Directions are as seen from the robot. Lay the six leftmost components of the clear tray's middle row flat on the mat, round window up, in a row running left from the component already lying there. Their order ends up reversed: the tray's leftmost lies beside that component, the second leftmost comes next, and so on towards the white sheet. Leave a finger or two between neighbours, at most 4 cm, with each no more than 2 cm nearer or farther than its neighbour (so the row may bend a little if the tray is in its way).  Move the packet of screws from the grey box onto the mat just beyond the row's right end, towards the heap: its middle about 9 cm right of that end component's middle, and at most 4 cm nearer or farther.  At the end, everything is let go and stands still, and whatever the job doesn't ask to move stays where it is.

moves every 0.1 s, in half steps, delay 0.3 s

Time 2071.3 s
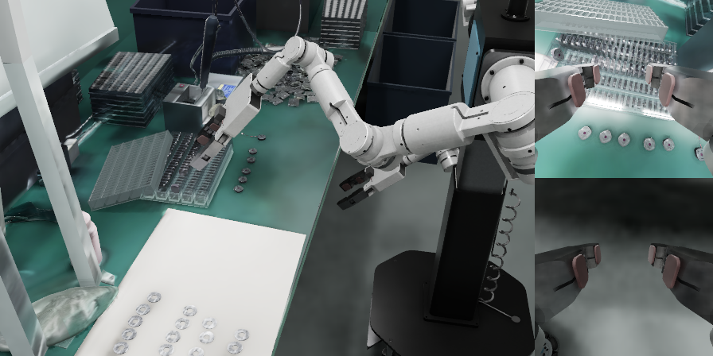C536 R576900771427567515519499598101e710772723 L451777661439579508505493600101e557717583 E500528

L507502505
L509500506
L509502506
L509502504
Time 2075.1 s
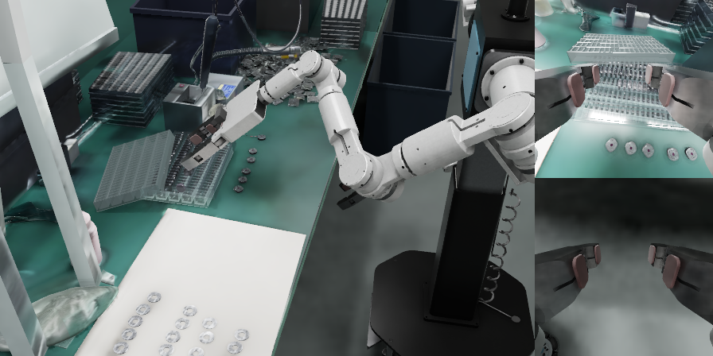C536 R576900771427567515519499598101e710772723 L446766646426566510510496599101e556731567 E500528

L492498471
L492500471499502504500
L491498473e515528483
L493500477501502504500e517528493
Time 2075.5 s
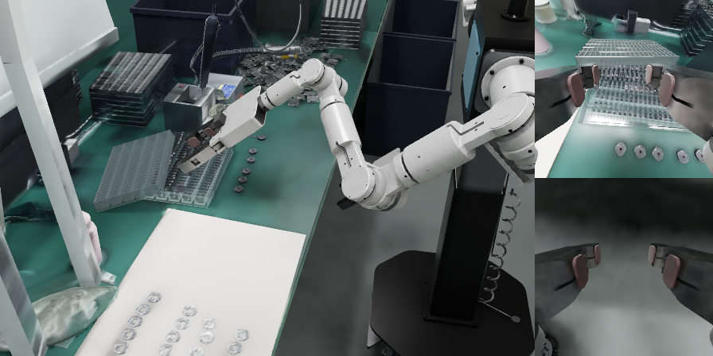C536 R576900771427567515519499598101e710772723 L445766641424564512511495599101e557736562 E500528

L498500478
L497502472500502502500
L494500471501502504500
L496502470
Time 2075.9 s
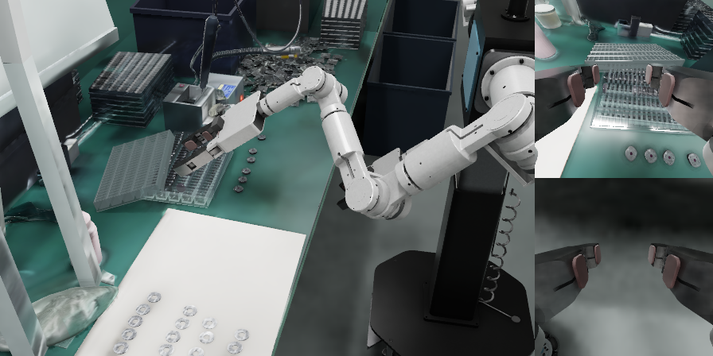C536 R576900771427567515519499598101e710772723 L444766636422561513513495599101e559740557 E500528

L496502470501502504500e514522479
L494498471e516524477
L497504472500502502500
L495500476
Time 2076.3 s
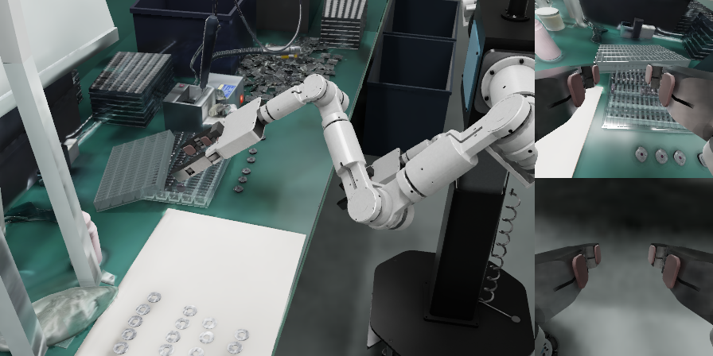C536 R576900771427567515519499598101e710772723 L442765630421559515515495599101e560743551 E500528

L495506476502502502500
L495512476504502501500
L497514476506500501500
L495512476
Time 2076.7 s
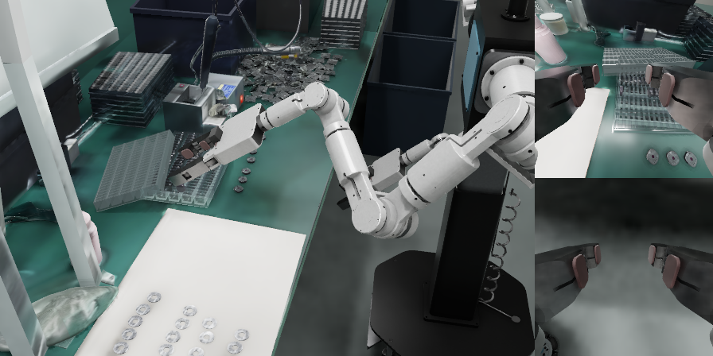C536 R576900771427567515520499598101e710772723 L441765624420557517517494598101e563747545 E500528

L496512480504500499500
L497510482
L498510482504500501500
L499508486
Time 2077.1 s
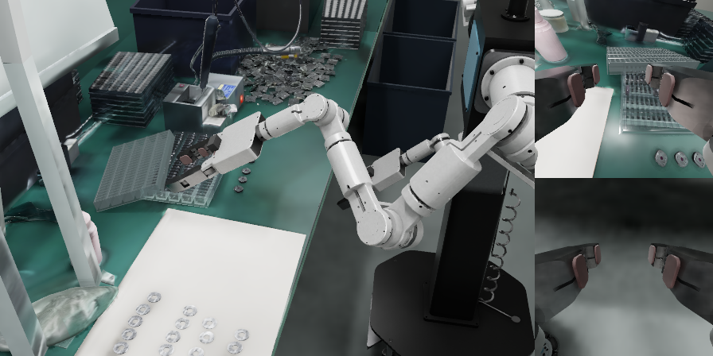C536 R576900771427567515520499598101e710772723 L440767620420556519517491598101e565750539 E500528

L499510486502500500500
L498506488
L498506490502500500500
L498504492
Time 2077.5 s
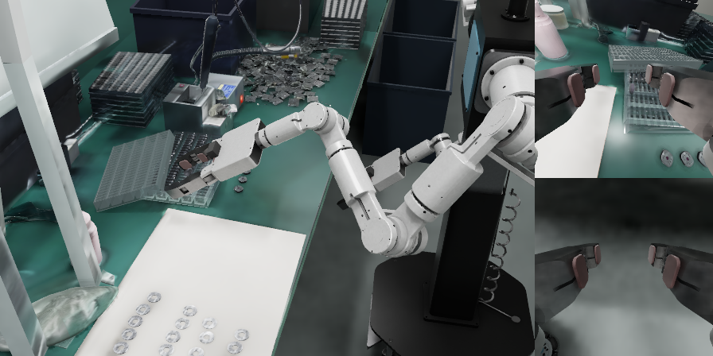C536 R576900771427567515519499598101e710772723 L440769617419555521517489598101e567752536 E500528

L498506492502500500500
L499506494504500499500
L499508494
L499506494
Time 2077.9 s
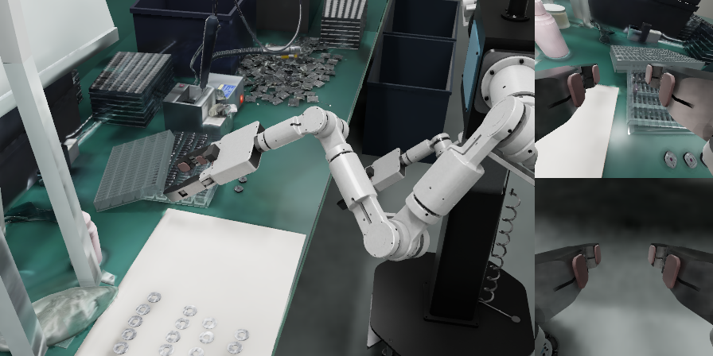C536 R576900771427567515519499598101e710772723 L439770616419555521517487598101e568752534 E500528

L499504496502500500500
L499504496
L499504494502500500500
L499504496
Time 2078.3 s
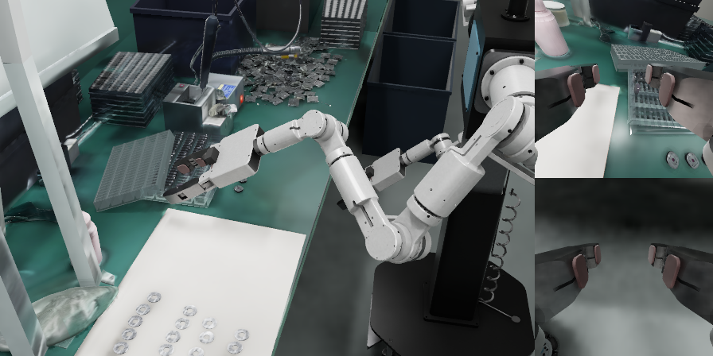C536 R576900771427567515519499598101e710772723 L439771615420555523517486597101e569753532 E500528

L499506496
L499504496502500500500
L499504496
L499506494502500500500
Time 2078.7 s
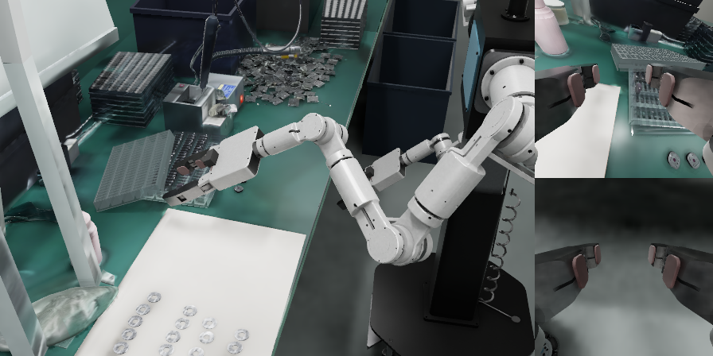C536 R576900771427567515519499598101e710772723 L439772614420555523518485597101e570754531 E500528

L499504496
L499504494502500500500
L499504496
L500504498
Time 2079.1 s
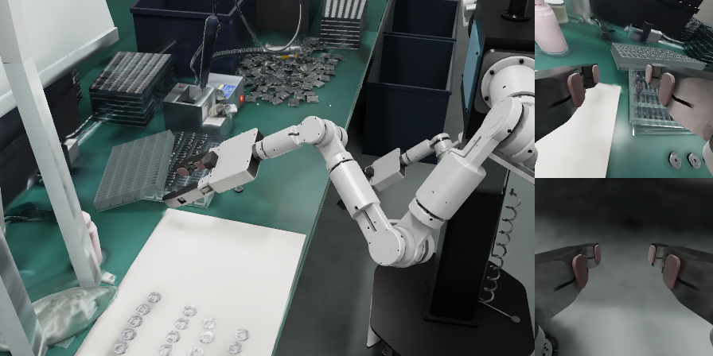C536 R576900771427567515519499598101e710772723 L439773613420555524518483597101e571754530 E500528

hold
hold
hold
L500502500
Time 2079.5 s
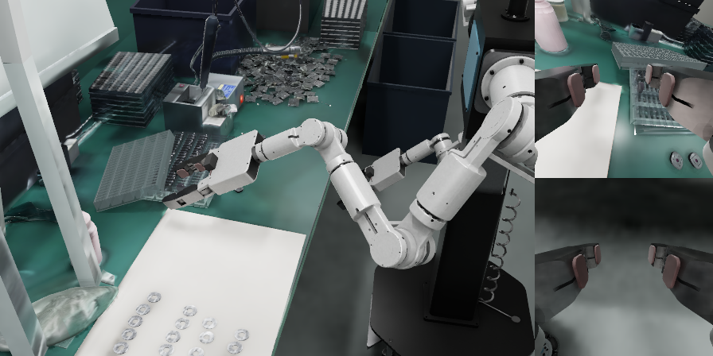C536 R576900771427567515519499598101e710772723 L439773613420555525518482597101e571755529 E500528

L498504500
L498506502
L498506502
L498506502
L498504500
L498504500
L498504500
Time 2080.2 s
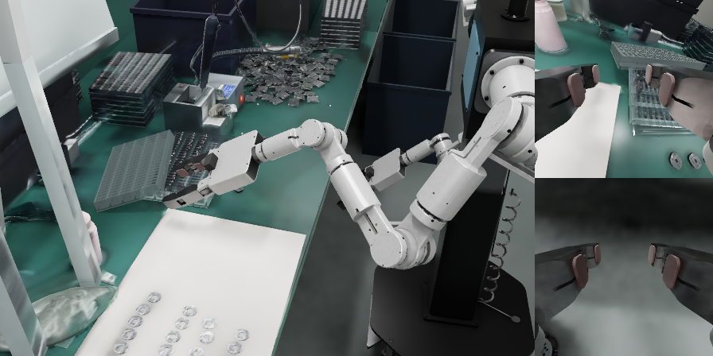C536 R576900771427567515519499598101e710772723 L438774614420554525518482597101e571755529 E500528

L498504500
L496504501
L498506502
L498504502
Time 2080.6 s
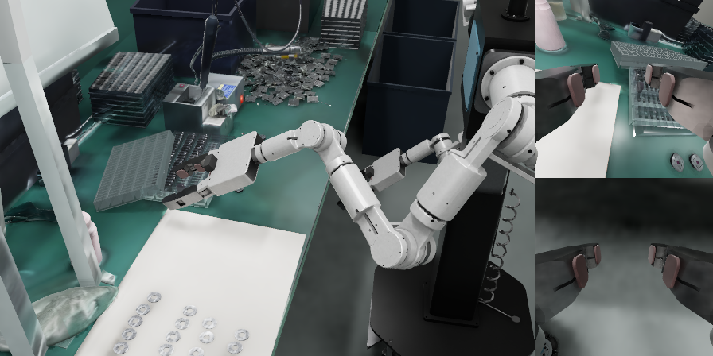C536 R576900771427567515519499598101e710772723 L438775614420554525518482597101e571755530 E500528

L498504500
L498506500
L500504500
hold
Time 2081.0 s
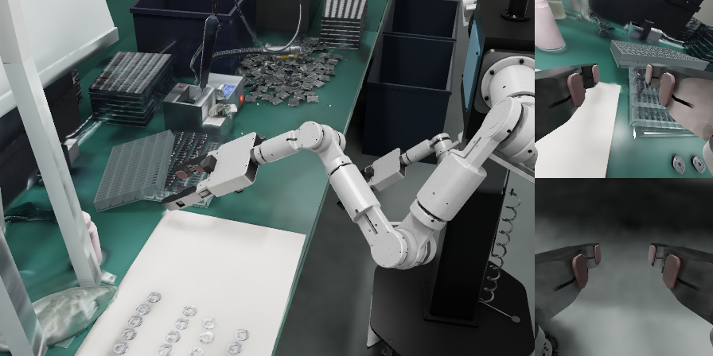C536 R576900771427567515519499598101e710772723 L438775614420554525518482597101e572755530 E500528

hold
hold
hold
L498502498
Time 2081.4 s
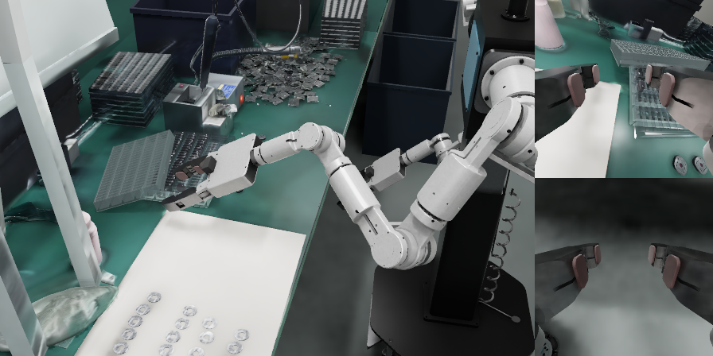C536 R576900771427567515519499598101e710772723 L438776614420555525518482597101e572755530 E500528

L498504498
L498504498
L499504496
L499504496
L500504498
L500504500
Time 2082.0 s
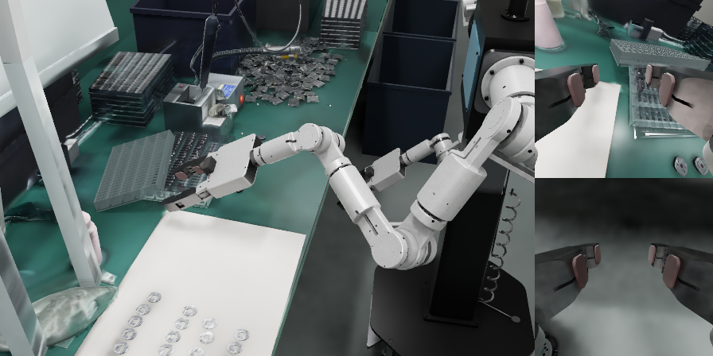C536 R576900771427567515519499598101e710772723 L437777614420555525518482597101e572756530 E500528

L500506500
hold
hold
hold
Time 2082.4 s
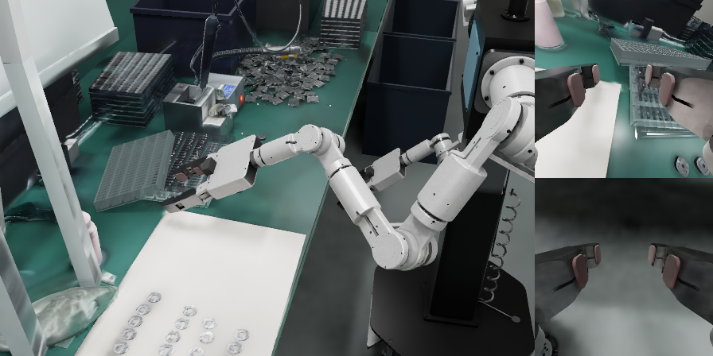C536 R576900771427567515519499598101e710772723 L437778614420554526518482597101e572756529 E500528

hold
L500500498
L499500496
L499500496
L501502496
L500502498
L500504498
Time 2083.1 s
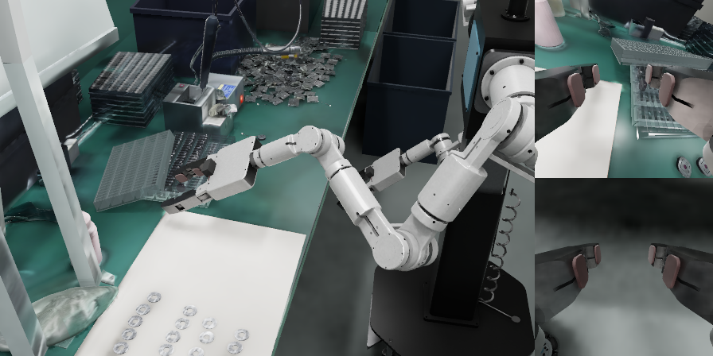C536 R576900771427567515519499598101e710772723 L437778613420554525518482597101e573756529 E500528

L500504498
L500504500
hold
hold
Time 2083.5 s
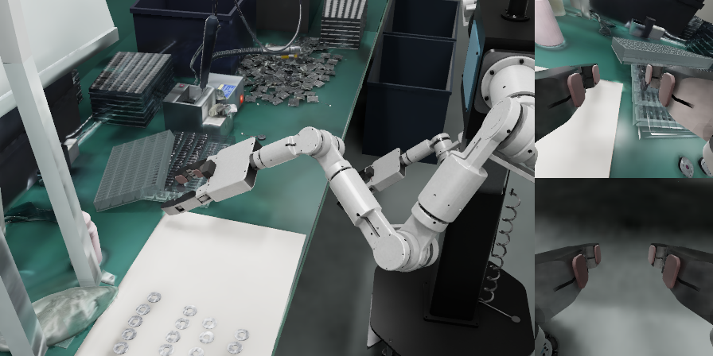C536 R576900771427567515519499598101e710772723 L437779613420554525518482597101e573756529 E500528

hold
hold
L500500502
L501500504
L501502504
L501500504
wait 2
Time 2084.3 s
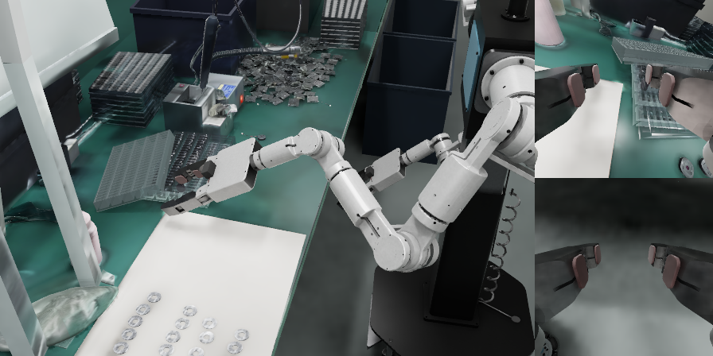C536 R576900771427567515519499598101e710772723 L437779613420554525518481597101e573756529 E500528

hold
hold
L500498502
L501498504
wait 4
L500502500
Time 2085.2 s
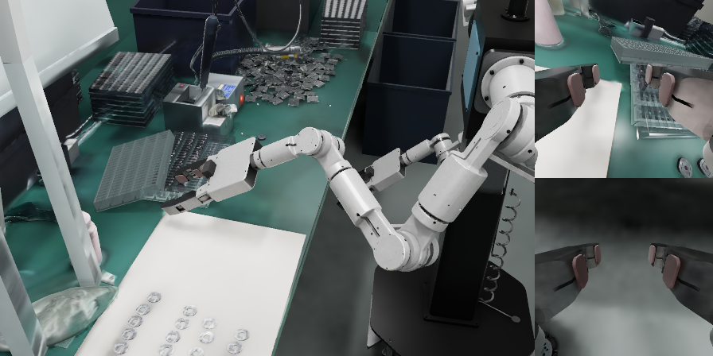C536 R576900771427567515519499598101e710772723 L437779614420554525518481597101e573757529 E500528

L500504500
L500504498
L498502500
L498502500
L496500501
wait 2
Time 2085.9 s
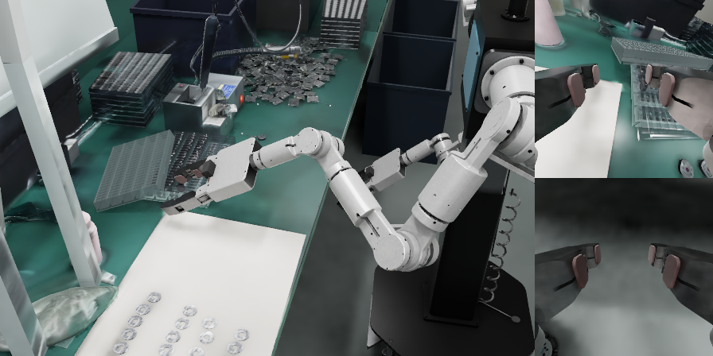C536 R576900771427567515519499598101e710772723 L437779614420554525518481597101e573757529 E500528

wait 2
L498502500
L498502500
L498502500
L496502501
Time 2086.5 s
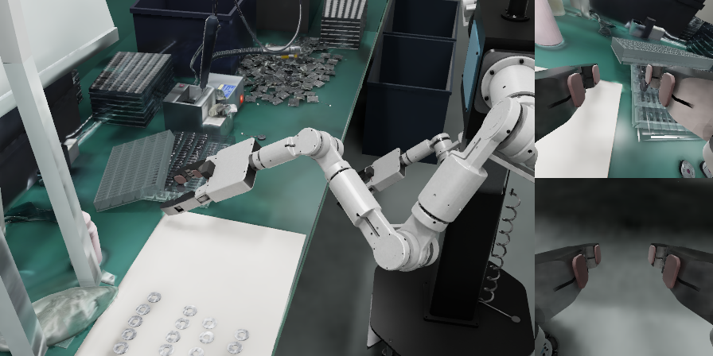C536 R576900771427567515519499598101e710772723 L436779614420554525518481597101e573757529 E500528

hold
hold
hold
hold
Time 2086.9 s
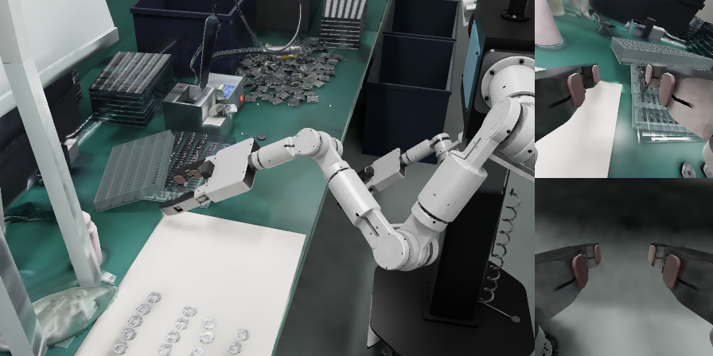C536 R576900771427567515519499598101e710772723 L436779614420554525518481597101e573756530 E500528

L500502500
L500504500
hold
L500502500
hold
hold
hold
hold
L500502500
L500502502
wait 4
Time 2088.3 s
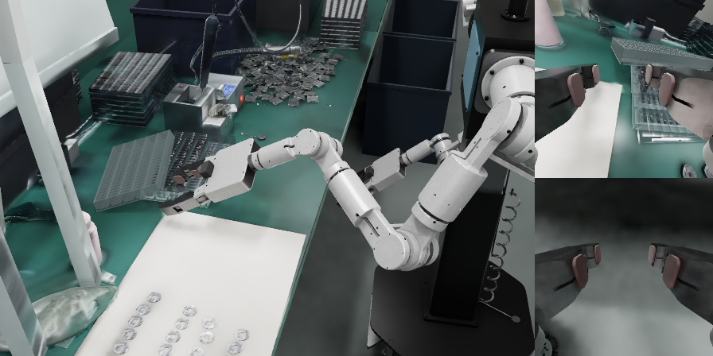C536 R576900771427567515519499598101e710772723 L436779614419554525518481597101e573757530 E500528

L500500502
L501500504
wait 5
L502500502
hold
hold
hold
hold
L500500502
L499500504
hold
hold
hold
hold
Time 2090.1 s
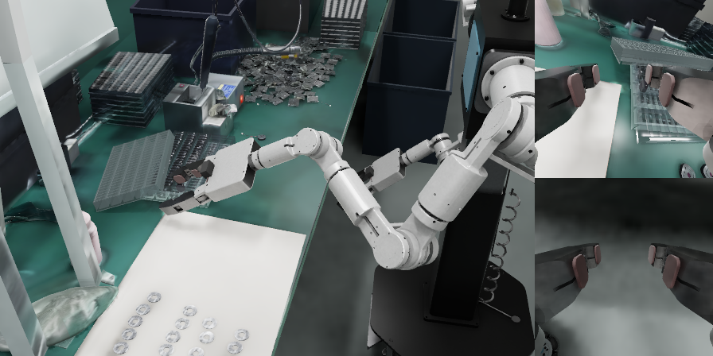C536 R576900771427567515519499598101e710772723 L436779615419554525517481597101e573757531 E500528

hold
L498500500
hold
hold
hold
hold
L498502500
L496502501
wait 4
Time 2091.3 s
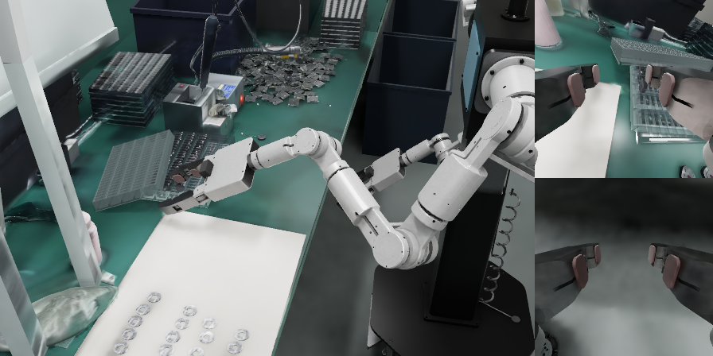C536 R576900771427567515519499598101e710772724 L435779615419553525518481597101e573756531 E500528

hold
L496502501
L496502501
hold
L500500500500500500500 B500500500
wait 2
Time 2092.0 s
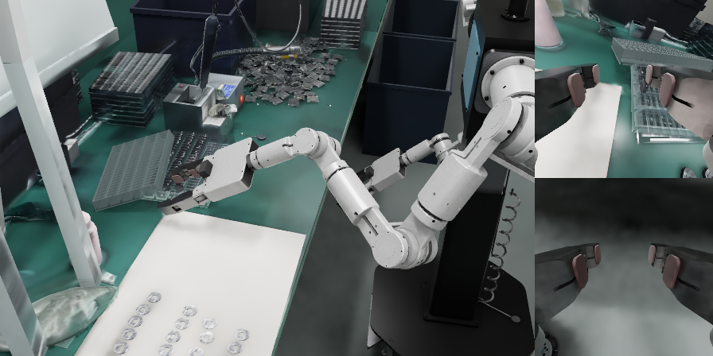C536 R576900771427567515519499598101e710772723 L435779614419554525517481597101e572756531 E500528

hold
L500500502500502498500
L498502502
L498500502498502498500
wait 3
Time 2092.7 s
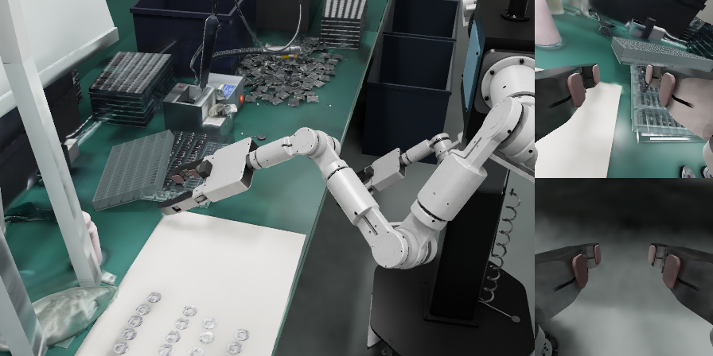C536 R576900771427567515519499598101e710772723 L435779615420554525518481597101e572756530 E500528

hold
L500502502
L498504502
hold
hold
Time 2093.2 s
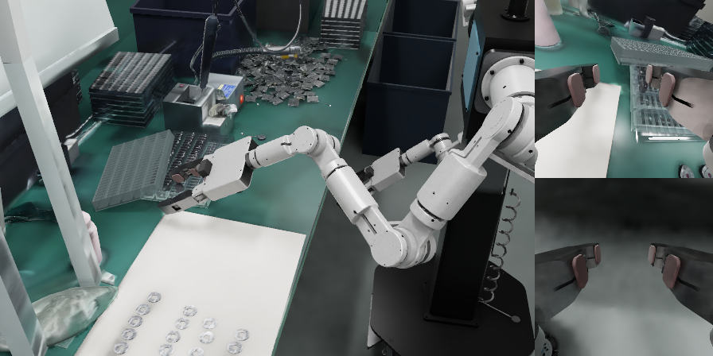C536 R576900771427567515519499598101e710772724 L435779615420555525518481597101e572755530 E500528

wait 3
L498500502
L496500501
hold
hold
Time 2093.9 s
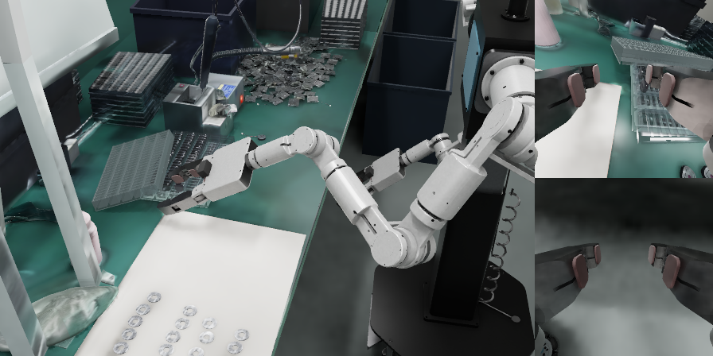C536 R576900771427567515519499598101e710772724 L434779615420555525518481597101e571755530 E500528

hold
hold
L498500500
L498502502
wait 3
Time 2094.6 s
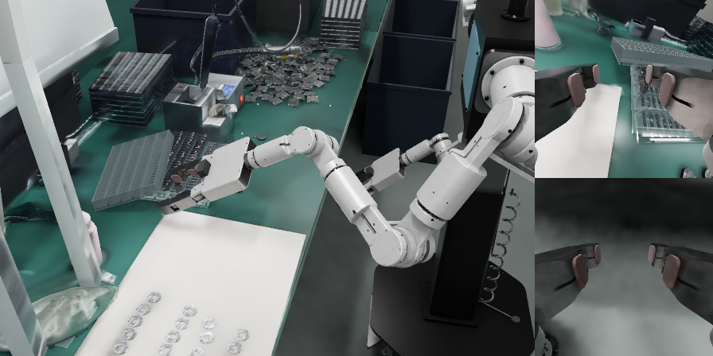C536 R576900771427567515519499598101e710772724 L434779615420555525518482597101e571755531 E500528

hold
L498494498
L498490498
L500486498494500501500
L502482498488500502500
L504480499484500503500
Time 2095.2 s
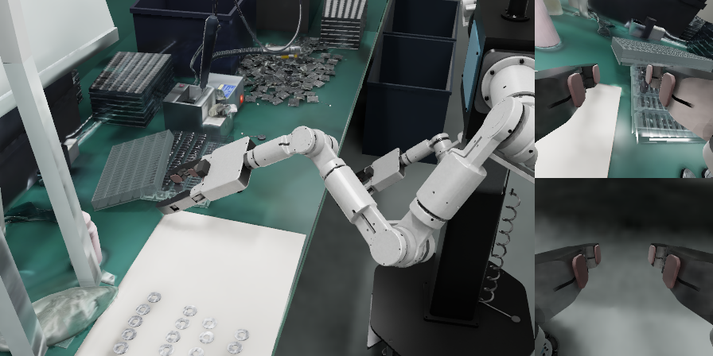C536 R576900771427567515519499598101e710772724 L434779615420555525518481597101e570754531 E500528

L506478499480500504500
L506484499478500504500
L506490501478500504500
L505496503486500503500
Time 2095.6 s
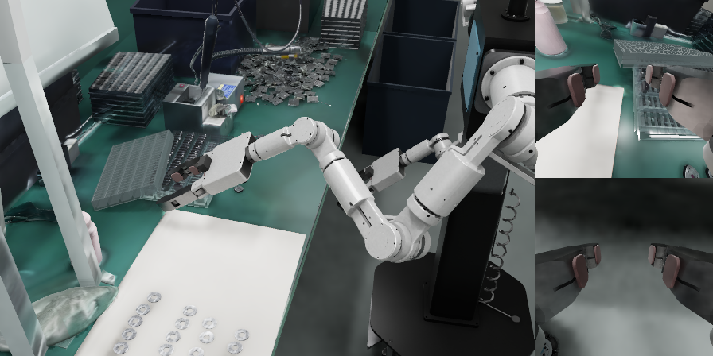C536 R576900771427567515519499598101e710772724 L435775614419556517518496598101e567751534 E500528

L503500504494500501500
L502504500
L500504500
hold
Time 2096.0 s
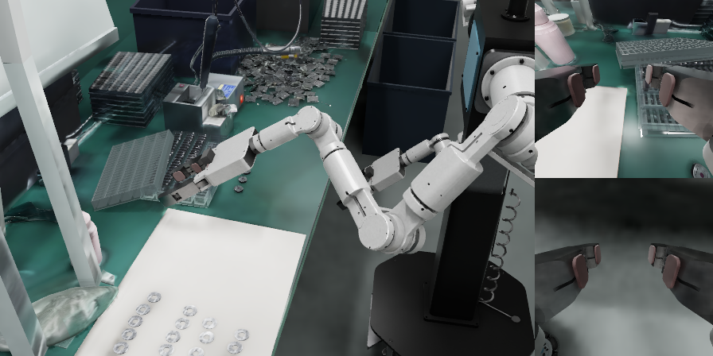C536 R576900771427567515519499598101e710772724 L436775614418557512518504598101e565749537 E500528

hold
hold
hold
L500502500
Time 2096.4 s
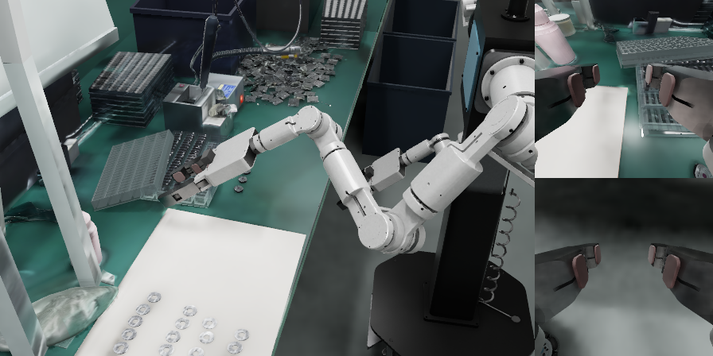C536 R576900771427567515519499598101e710772723 L435775614418556512518505598101e565749538 E500528

L500504500
L500504500
L500506500
L500506500
L498504500
L498504500
L498504500
L496502501
L496502501
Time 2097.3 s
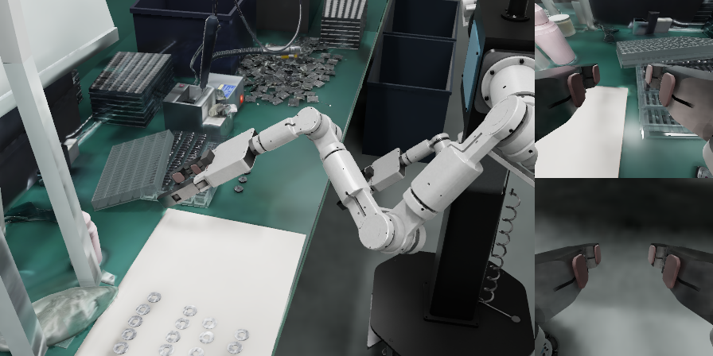C536 R576900771427567515519499598101e710772723 L435775614418556512517505598101e565749538 E500528

hold
hold
hold
hold
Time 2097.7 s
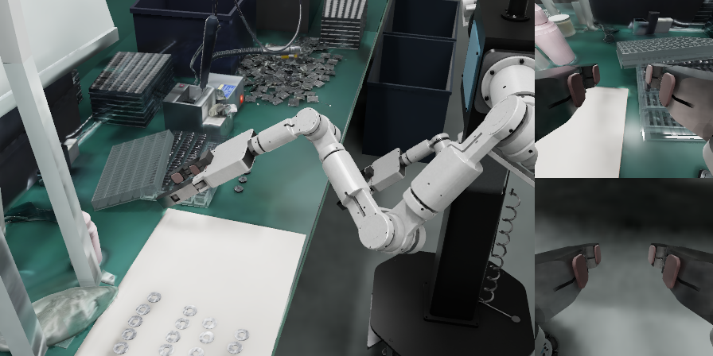C536 R576900771427567515519499598101e710772723 L434776614418556512518505598101e565749538 E500528

L498502500
L496502503
L496502503
L496502501
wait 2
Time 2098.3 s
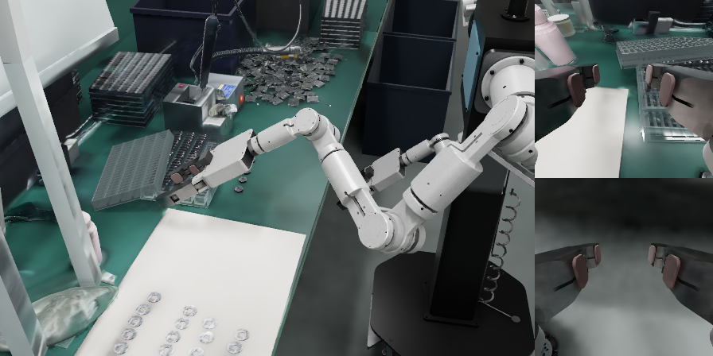C536 R576900771427567515519499598101e710772724 L434776614418556512518505598101e565749538 E500528

hold
hold
L496500503
L496500503
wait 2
